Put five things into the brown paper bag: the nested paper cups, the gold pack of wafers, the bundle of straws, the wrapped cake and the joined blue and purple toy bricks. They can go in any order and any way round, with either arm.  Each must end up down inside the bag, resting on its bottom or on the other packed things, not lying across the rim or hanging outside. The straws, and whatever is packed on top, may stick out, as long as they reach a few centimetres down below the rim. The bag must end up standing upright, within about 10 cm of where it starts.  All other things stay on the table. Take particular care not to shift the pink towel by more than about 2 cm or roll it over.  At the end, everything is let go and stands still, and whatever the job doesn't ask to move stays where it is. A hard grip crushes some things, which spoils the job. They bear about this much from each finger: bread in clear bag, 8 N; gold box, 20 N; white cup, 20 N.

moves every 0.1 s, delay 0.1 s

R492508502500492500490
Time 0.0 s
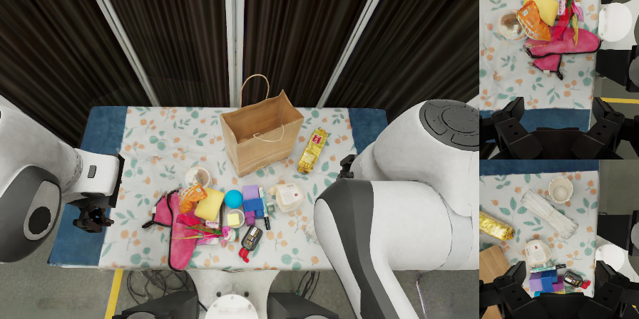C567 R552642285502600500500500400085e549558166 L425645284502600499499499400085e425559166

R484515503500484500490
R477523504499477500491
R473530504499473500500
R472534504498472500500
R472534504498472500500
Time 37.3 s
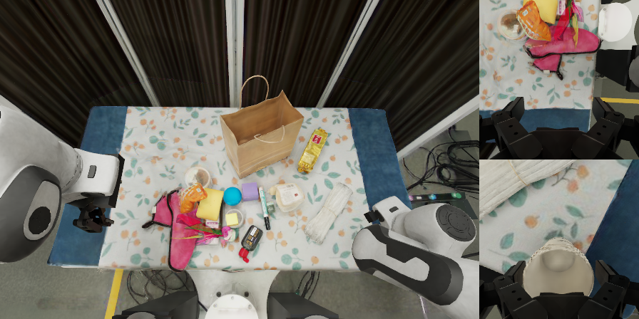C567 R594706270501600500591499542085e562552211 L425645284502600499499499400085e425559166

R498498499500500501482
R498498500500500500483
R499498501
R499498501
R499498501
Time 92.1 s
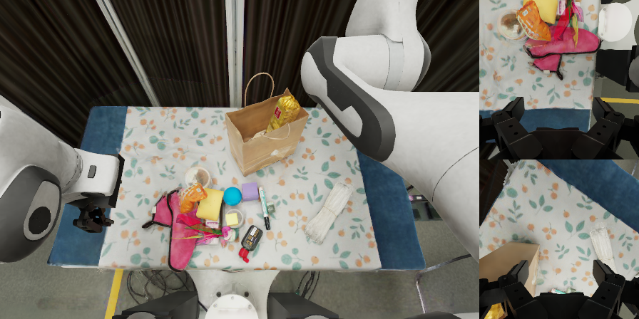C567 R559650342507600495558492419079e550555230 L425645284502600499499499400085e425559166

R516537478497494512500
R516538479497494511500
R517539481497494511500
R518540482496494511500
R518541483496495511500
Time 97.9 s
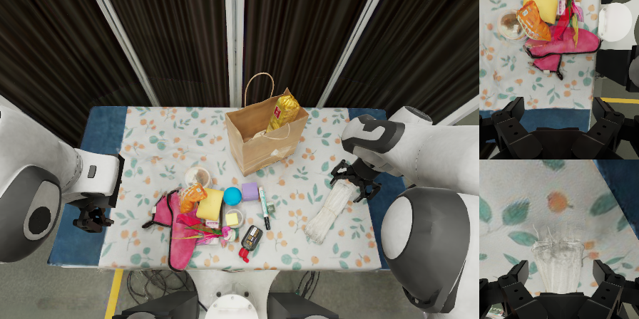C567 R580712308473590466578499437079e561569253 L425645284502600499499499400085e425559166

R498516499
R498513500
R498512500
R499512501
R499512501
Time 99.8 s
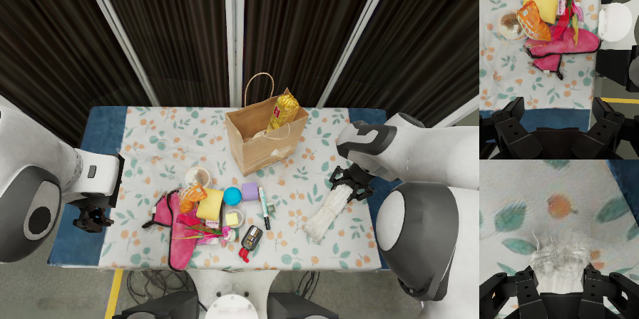C567 R579717307474591467579500439042e561571255 L425645284502600499499499400085e425559166

R500452499
R500431498
R498417501501501497490
R497411503502503495490
R490414509504505490490
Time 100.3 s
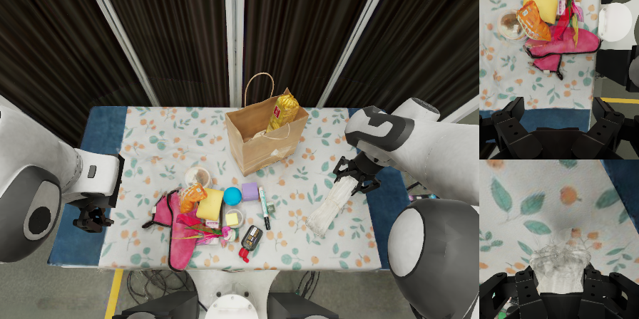C567 R578700311472591468579503439042e560565247 L425645284502600499499499400085e425559166

R485420513506507487490
R480427517507508485490
R477431519507509485490
R477433520507509485490
R479433521507509484490
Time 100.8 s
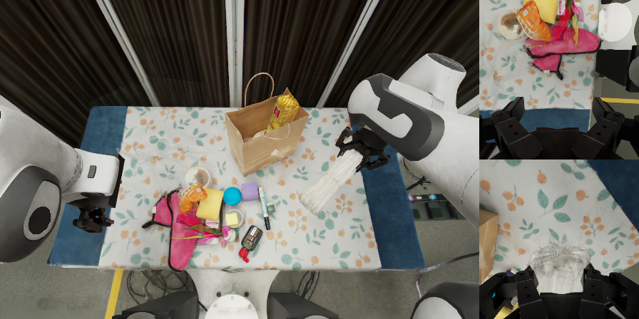C567 R571672321481596481573501432042e555556230 L425645284502600499499499400085e425559166

R481432523507510484490
R482432524508510484490
R481432526508510484490
R481433526509511484490
R478435528509511483490
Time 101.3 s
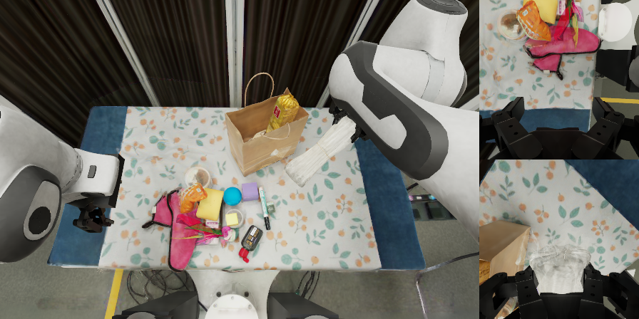C567 R561647333496600494565498424042e552552221 L425645284502600499499499400085e425559166

R475437529510512483490
R470443530510512483490
R466448531510512483490
R467460529508511485490
R470471528507510486490
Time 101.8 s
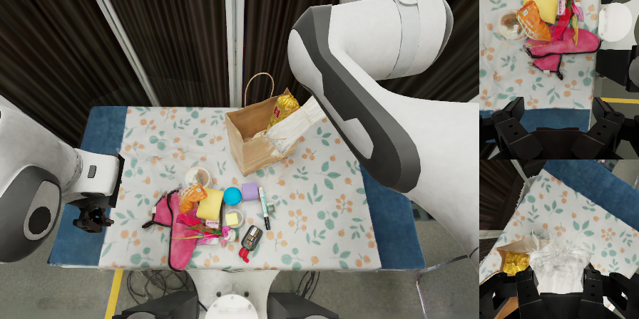C567 R548624344513599508555499417042e549552220 L425645284502600499499499400085e425559166

R474483527505509488490
R479491526504508489490
R483495523503507491490
R492497518502506493490
R494497514502505493490
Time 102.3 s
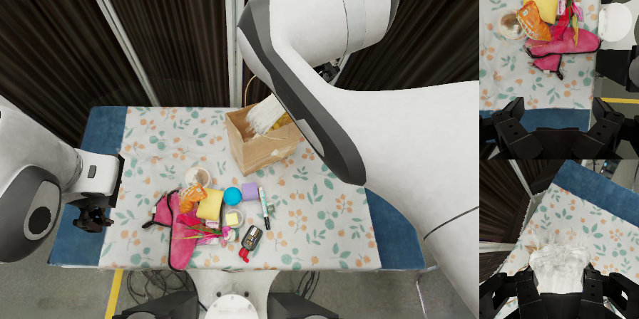C567 R535618351523596513550500413042e545554225 L425645284502600499499499400085e425559166

R496497512502505493490
R496496510503505493490
R495497509503505494490
R496497509502504494490
R497498509502504494490
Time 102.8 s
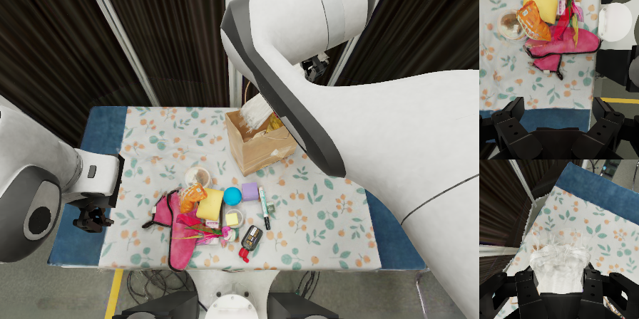C567 R531617354526595514547500412042e544555228 L425645284502600499499499400085e425559166

R497498509502504494490
R497498509502504494490
R499498508502504494490
R502498507501504495490
R504498506501504495490
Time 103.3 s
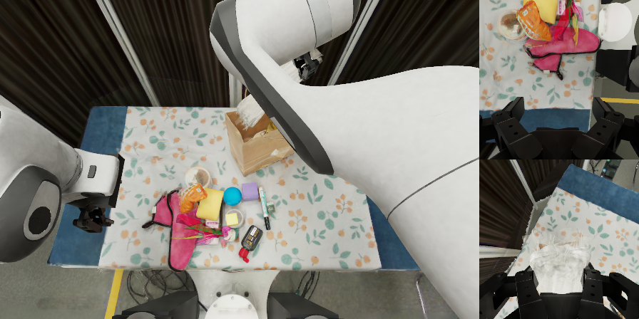C567 R528617355528595515547501412042e543555229 L425645284502600499499499400085e425559166

R506498505501503496490
R506498505501503496490
R506498504501503496490
R504499504501503496490
R502500503501502498490
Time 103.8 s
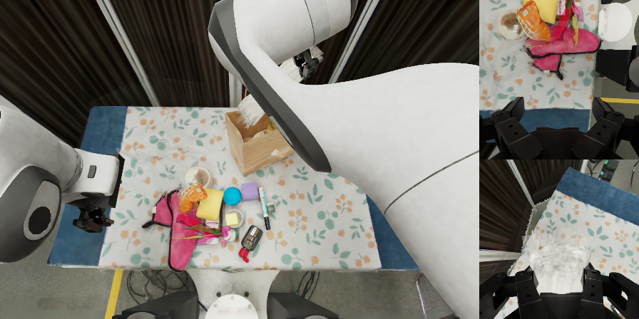C567 R529617356530594515545500411042e543556230 L425645284502600499499499400085e425559166

hold
hold
hold
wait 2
R495512496501500496490
R490525494503499492490
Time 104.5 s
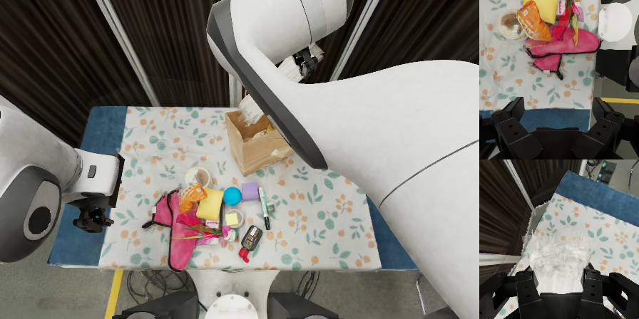C567 R530617357532593516544500410042e542556231 L425645284502600499499499400085e425559166

R484539491504499490490
R480548489505498489490
R482552488506498489490
R485551488506498489490
R488550488506498491490
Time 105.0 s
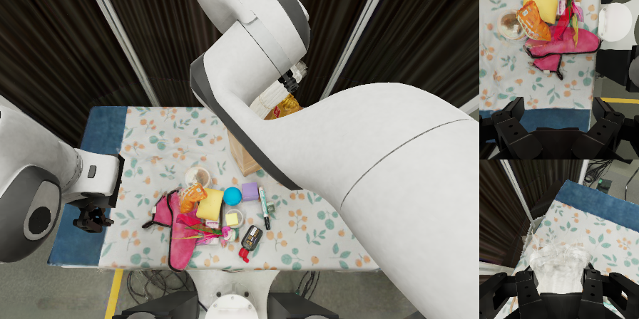C567 R524629355546587520543498410042e539557232 L425645284502600499499499400085e425559166

R489549489505498492490
R493535491503499496490
R494532492502499497490
R496529494502499498490
R496528494502499498490
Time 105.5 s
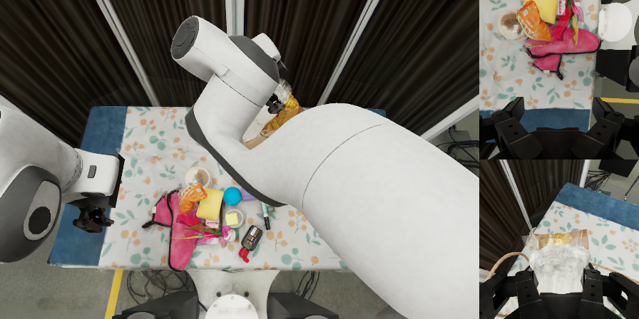C567 R520643353554580525543498410042e537558234 L425645284502600499499499400085e425559166

R497524494
R497522494501498499490
R497520494501498499490
R497518494502499499490
R497518494
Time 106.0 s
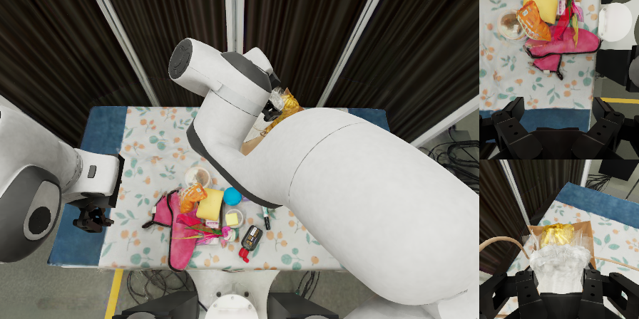C567 R519650353557578526544499410042e535559236 L425645284502600499499499400085e425559166

R498517494
R498516494500498500490
R499516494500498499490
R499515494
R499513494501499500514
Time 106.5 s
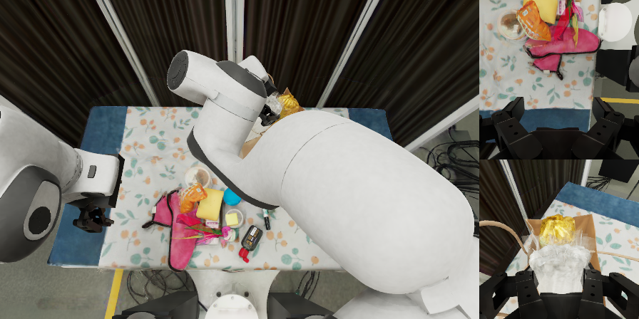C567 R518654352558577527544499410042e535560237 L425645284502600499499499400085e425559166

R499510495501499501514
R500508495500499501514
R500506495500499501509
R501506495
R501506495
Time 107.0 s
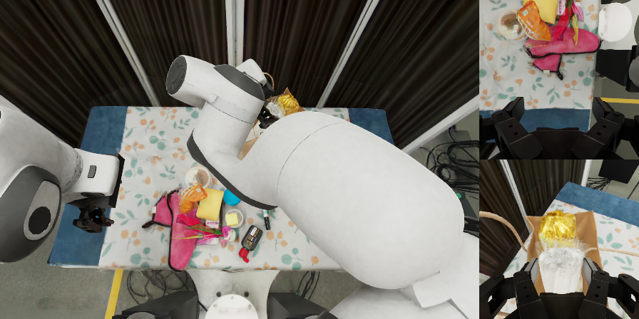C567 R517655352559576528543499410056e534560238 L425645284502600499499499400085e425559166

R501505495
R501504496
R502501497
R502498498
R502497499
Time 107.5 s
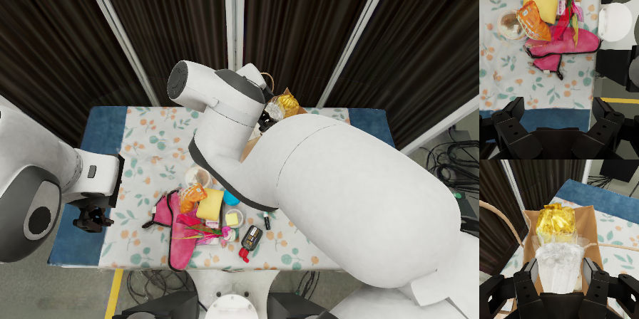C567 R517658351558577528544499410056e534560238 L425645284502600499499499400085e425559166

R502496499
R502496499
R502497499
R502498499
hold
hold
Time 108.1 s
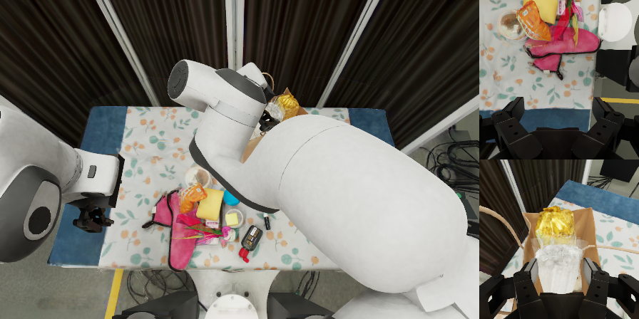C567 R517657351558577528544500410056e535560237 L425645284502600499499499400085e425559166

hold
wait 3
R499483500496499507500
R498466500493499513500
R499451498490500519500
R499440498489500522500
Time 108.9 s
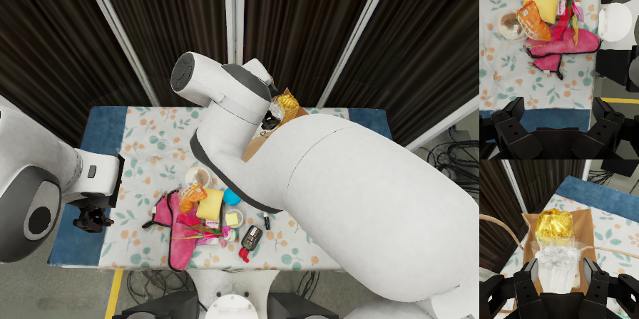C567 R518653350553581526544499410056e536559235 L425645284502600499499499400085e425559166

R500438493489500522529
R501441487488499522529
R502445482487499522528
R502448479487499522515
R500464485490499516500
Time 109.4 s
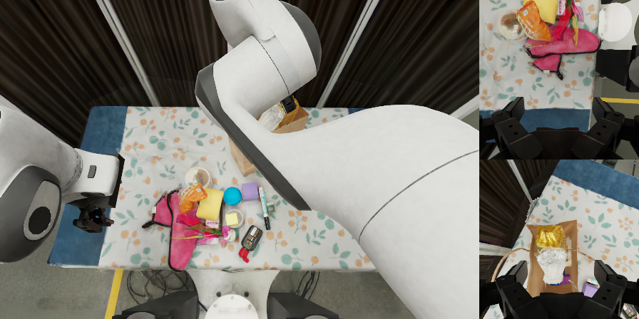C567 R520631347529595515544501410083e542554225 L425645284502600499499499400085e425559166

R497480492493499510500
R493495497495498506500
R490503499495498504500
R490504500496498503500
R491504500496499503500
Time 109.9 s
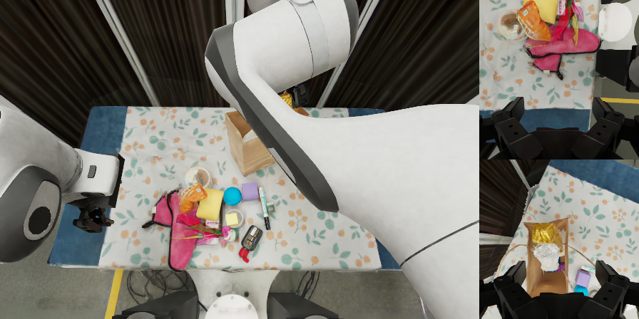C567 R522623344520597511544501410085e544553222 L425645284502600499499499400085e425559166

R492503501497499503500
R493502503498499502500
R496500504
R497499504
R499499503
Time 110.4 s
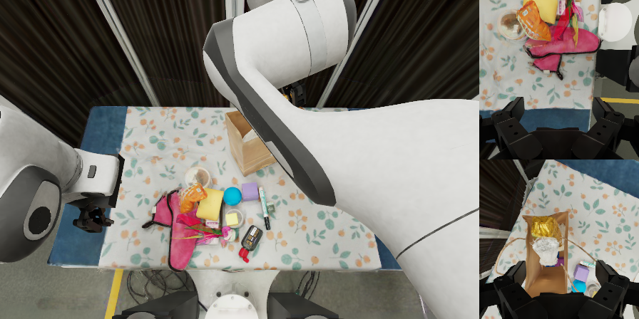C567 R520624344517598509545500411085e544553223 L425645284502600499499499400085e425559166

hold
hold
hold
hold
hold
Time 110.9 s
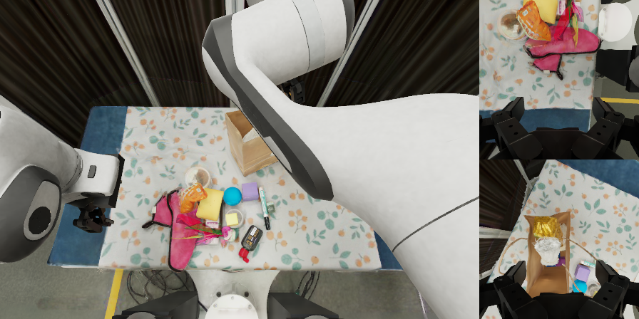C567 R520624344517598509545500411085e544553224 L425645284502600499499499400085e425559166

hold
hold
hold
hold
hold
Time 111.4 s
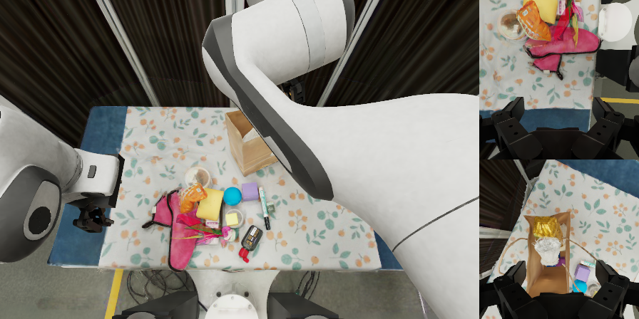C567 R520624345517598509545500411085e544553224 L425645284502600499499499400085e425559166

hold
hold
hold
hold
hold
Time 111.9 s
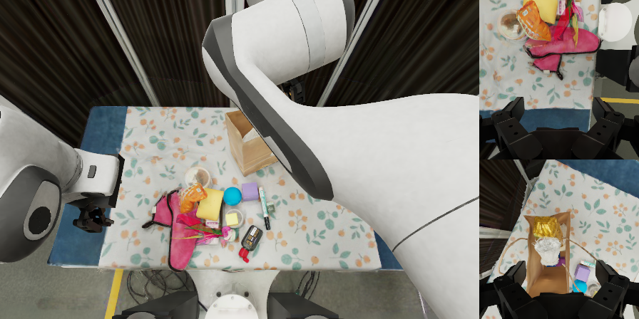C567 R520624345517598509545500411085e544553224 L425645284502600499499499400085e425559166

hold
hold
hold
hold
hold
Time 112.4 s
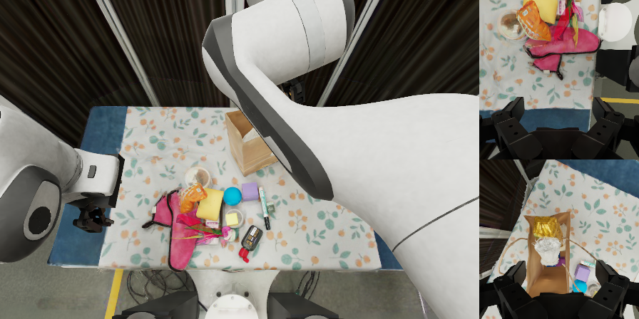C567 R520624345517598509545500411085e544553224 L425645284502600499499499400085e425559166

done
